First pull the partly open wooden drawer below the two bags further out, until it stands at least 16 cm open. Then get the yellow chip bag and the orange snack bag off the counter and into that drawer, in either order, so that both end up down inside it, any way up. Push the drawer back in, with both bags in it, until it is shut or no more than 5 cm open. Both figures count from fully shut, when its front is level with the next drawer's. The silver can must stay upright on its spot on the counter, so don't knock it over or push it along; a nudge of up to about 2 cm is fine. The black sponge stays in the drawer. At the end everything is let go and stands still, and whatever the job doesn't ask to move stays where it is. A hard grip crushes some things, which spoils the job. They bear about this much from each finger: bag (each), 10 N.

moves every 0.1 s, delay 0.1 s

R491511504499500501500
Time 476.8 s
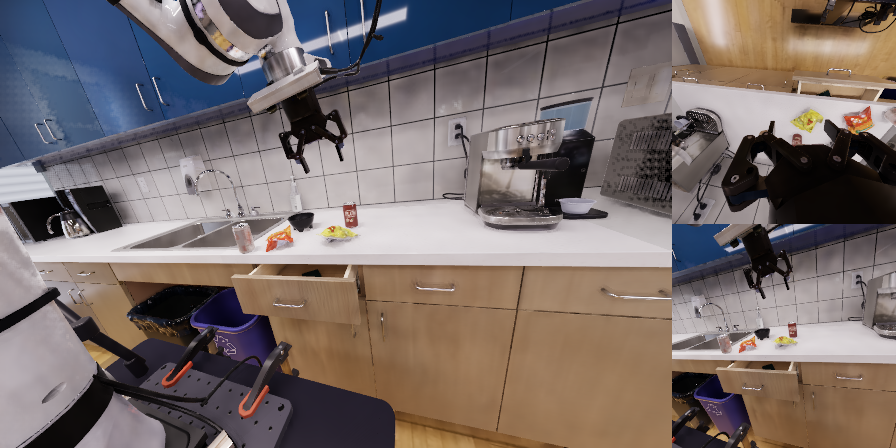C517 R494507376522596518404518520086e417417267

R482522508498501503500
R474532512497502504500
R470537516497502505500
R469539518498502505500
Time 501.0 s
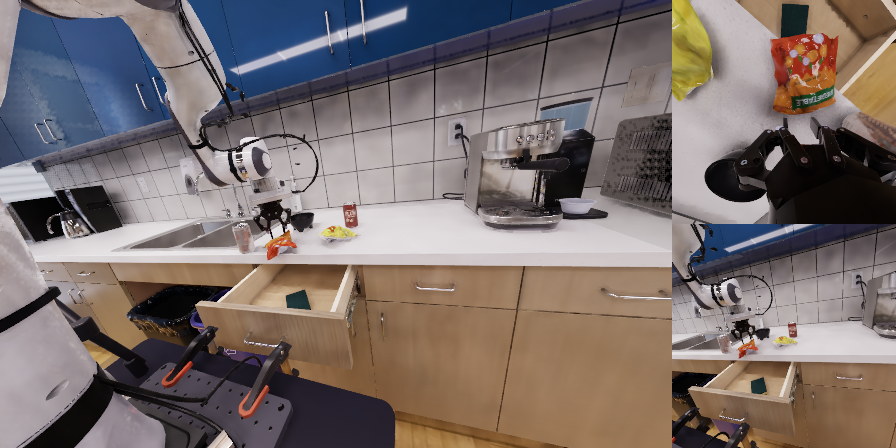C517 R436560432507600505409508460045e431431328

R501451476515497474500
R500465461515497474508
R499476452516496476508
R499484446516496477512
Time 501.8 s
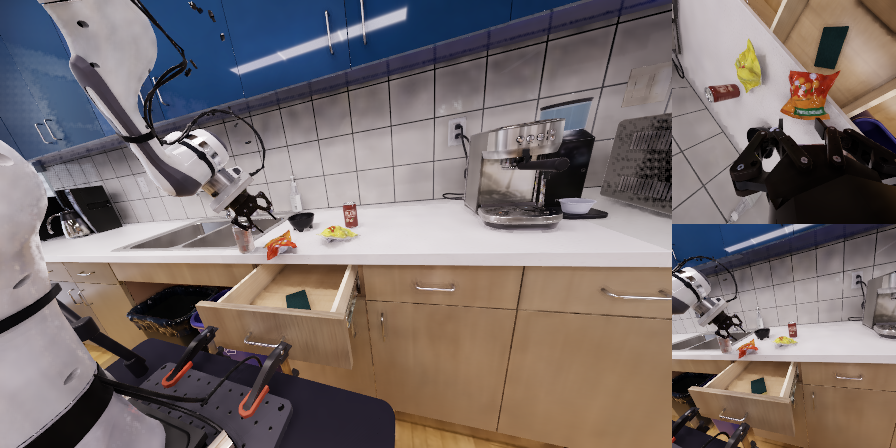C517 R435548417548582531428558460062e420420309

R499490449517496477506
R499496456518495477508
R498502462518495477500
R499513470518494477500
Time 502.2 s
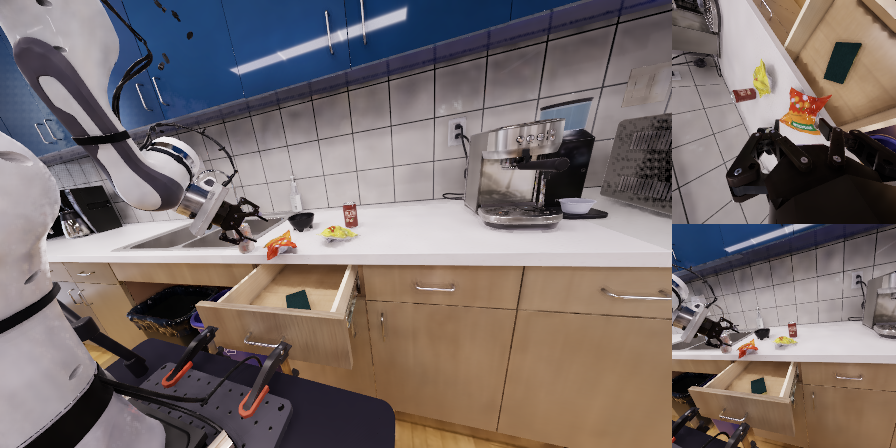C517 R434548402565561545448579467073e416419303

R498521478517494478500
R497521488513495484500
R497525495511495488500
R498524501510495490500
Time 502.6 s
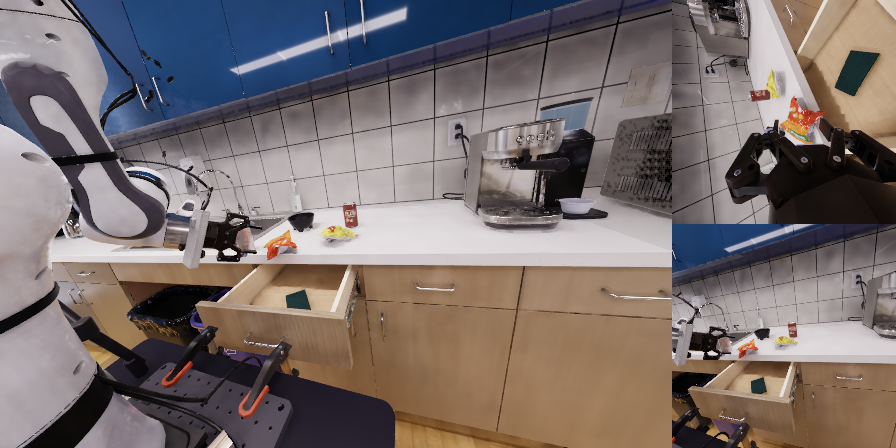C517 R434554395573541554467591476073e413422311

R498522503509495491500
R497521504508496492500
R495517505507496493500
R495514506507496494500
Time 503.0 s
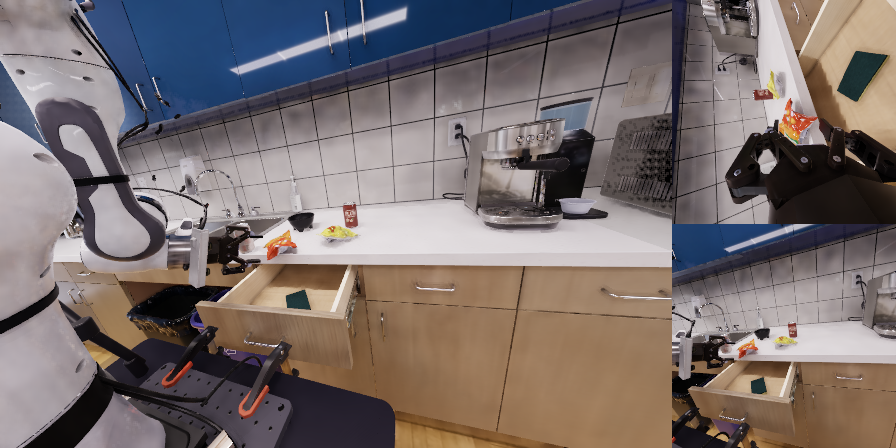C517 R435560395576532557476595480073e411427322

R495512506507496495500
R496510506506496496500
R496510505506496496500
R497509505506496496500
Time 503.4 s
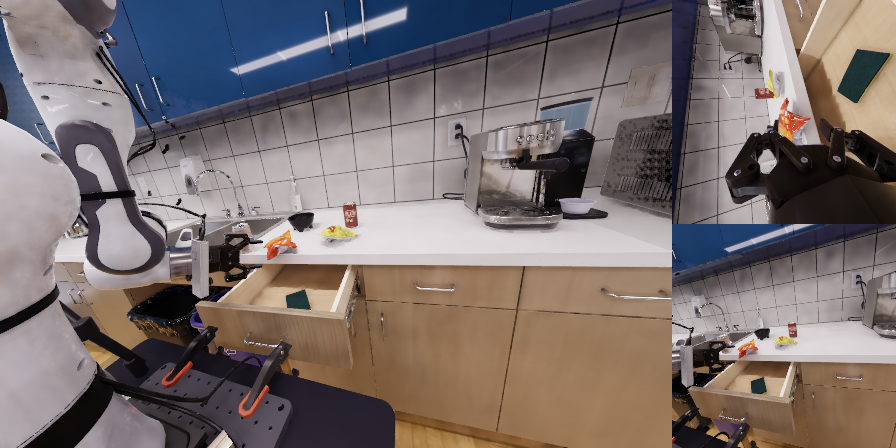C517 R434563395577526559481596482073e409432329

R497506505506496497500
R498504505505496498500
R498501505504497499500
R499498505504497500500
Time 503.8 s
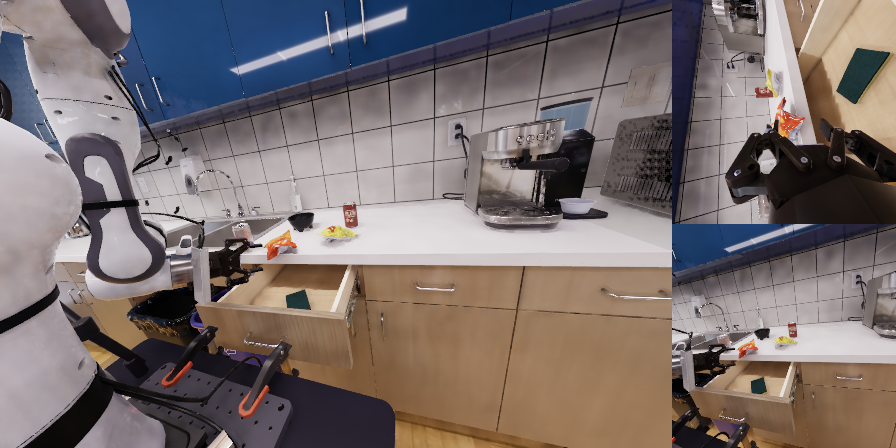C517 R434565395577524559483597483073e408435333

R499497505504497500500
R499496505504497500500
R499497503503497500500
R500498501502498500500
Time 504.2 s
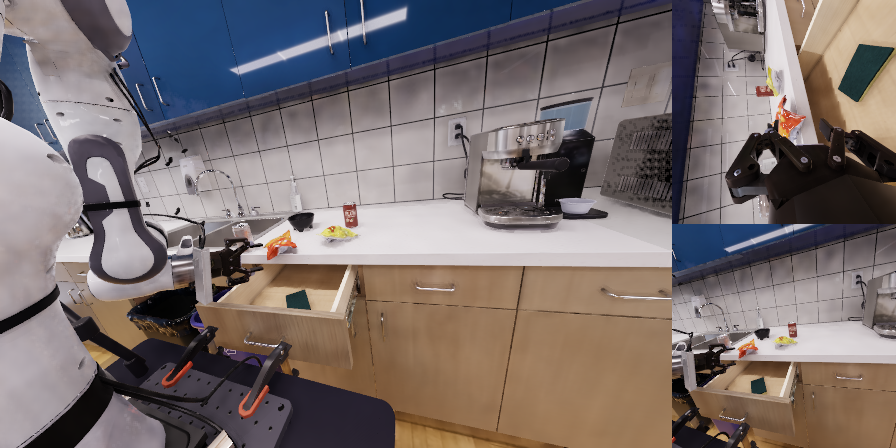C517 R434565396576522561483598485073e408435333

hold
R501500498
R501500498
hold
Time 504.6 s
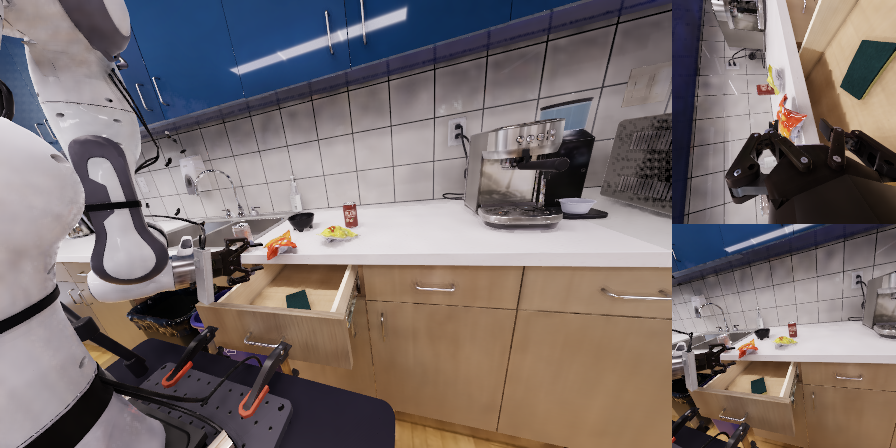C517 R434565396575521562483598486073e407435333

hold
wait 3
R507500506
R514500512
R514500511
